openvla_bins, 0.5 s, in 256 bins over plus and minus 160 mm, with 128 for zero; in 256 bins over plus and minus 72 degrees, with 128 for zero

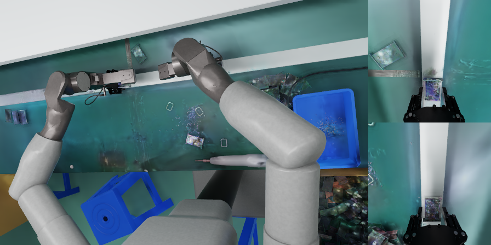R 98 -186 868, 32 -12 94, -12 -99 -8, 46. L -247 -157 990, 32 -12 94, 11 99 8, 46. Camera 895, -32 11 -94

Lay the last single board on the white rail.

114 162 119 129 127 132 168 100 135 110 130 127 136 167
